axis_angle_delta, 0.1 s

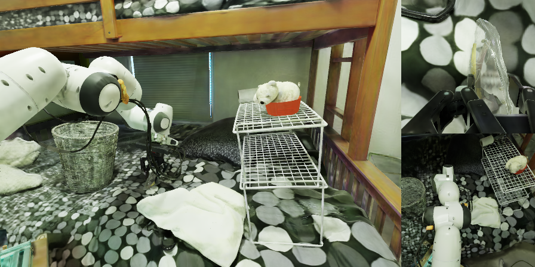R 511 432 46, -32 -8 -94, -68 72 17, 44. Camera 220 -480 544, 50 81 -30, 84 -54 -4

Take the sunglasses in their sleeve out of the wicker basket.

position: 0.3 0.5 0.0; rotation: -0.72 -0.36 -0.59 2.5; gripper: 0.5
